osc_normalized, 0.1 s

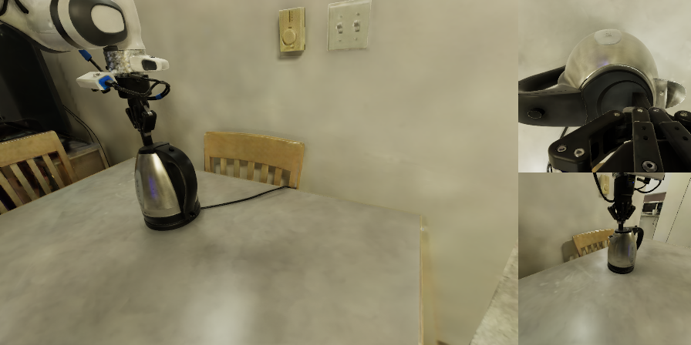R 700 104 229, -3 3 -100, 25 97 2, 0. Camera 292 -487 427, 76 47 -44, 49 -87 -8

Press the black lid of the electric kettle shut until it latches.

[-0.029, 0.001, 0.135, 0.000, 0.000, 0.000, 0.08]
